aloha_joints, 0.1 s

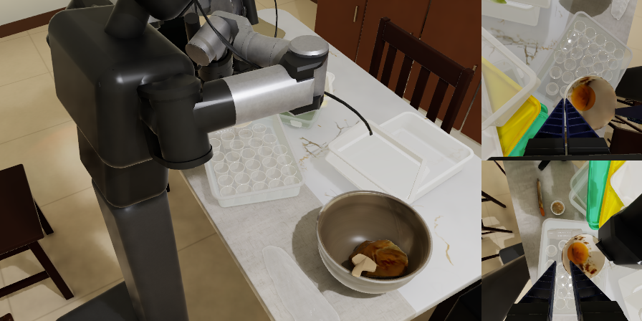R joints -96 -35 73 -123 -71 78 -50, 275 69 180, 22 31 -93, 94 -31 12, 28. L joints -63 51 -45 -99 88 81 113, 376 65 154, -4 -43 -90, -98 -17 12, 5. Camera -289 -807 978, 42 58 -70, 81 -59 -1
[-1.100, 0.896, -0.777, -1.722, 1.528, 1.419, 1.965, 0.05, -1.674, -0.606, 1.275, -2.149, -1.245, 1.354, -0.867, 0.27]

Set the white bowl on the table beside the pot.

[-1.100, 0.896, -0.777, -1.722, 1.528, 1.419, 1.965, 0.00, -1.660, -0.585, 1.298, -2.121, -1.219, 1.339, -0.875, 0.27]
